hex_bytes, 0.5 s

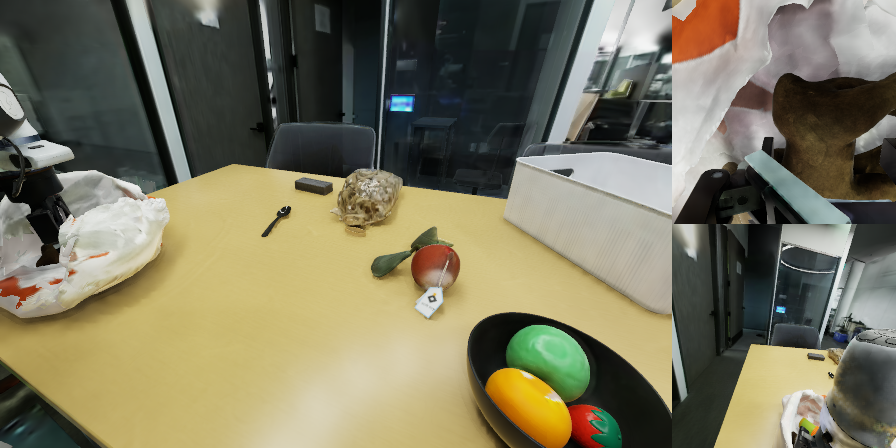R -548 297 481, 6 100 2, -59 2 80, 78. Camera 340, -1 46 89, 100 2 0

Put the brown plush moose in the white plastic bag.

7C57F43238078098050E6
